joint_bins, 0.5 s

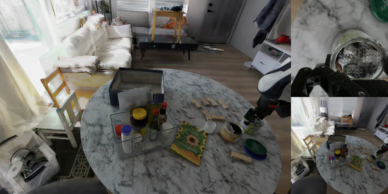R joints -17 19 -19 -136 16 154 -30, 396 -316 48, -1 0 -100, 35 94 0, 84. Camera 374 431 566, 59 -51 -62, -62 -78 5

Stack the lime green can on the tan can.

148 81 123 118 89 96 175 130
